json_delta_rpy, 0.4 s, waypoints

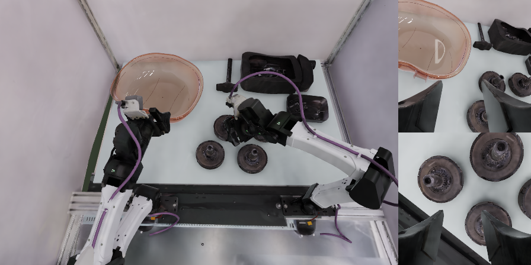R 233 -20 185, 45 47 -76, 60 -79 -14, 55. L 247 242 313, 97 -18 -18, -12 -94 31, 56. Camera -156 64 950, 46 6 -88, 2 -100 -6

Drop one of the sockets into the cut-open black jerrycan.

{"right": {"position": {"x": -7.0, "y": 86.2, "z": -30.4}, "rotation": {"roll": -9.4, "pitch": -1.6, "yaw": 22.4}, "grip": 0.63}, "left": {"position": {"x": 32.4, "y": 11.9, "z": -55.0}, "rotation": {"roll": 18.5, "pitch": 5.9, "yaw": 0.0}, "grip": 0.64}}
